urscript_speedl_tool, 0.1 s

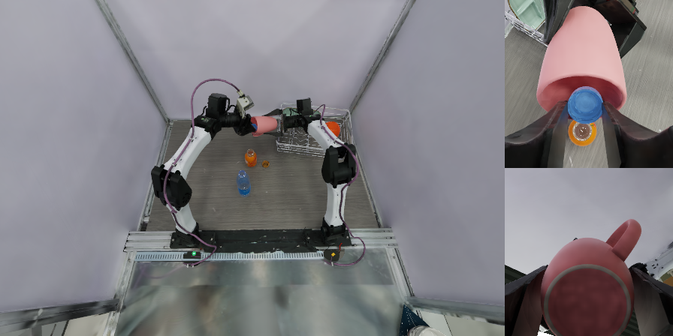R 48 684 626, -97 24 9, 9 64 -76, 72. L -14 652 590, 84 38 38, 41 -2 -91, 31. Camera 958, -2 87 50, 100 2 0

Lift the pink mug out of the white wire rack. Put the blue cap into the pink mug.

speedl(in_tool([-0.006, -0.005, -0.002, 0.00, 0.00, 0.00]), a=5) # right
rq_move(165) # right
speedl(in_tool([-0.008, -0.003, 0.023, 0.00, 0.00, 0.00]), a=5) # left
rq_move(255) # left
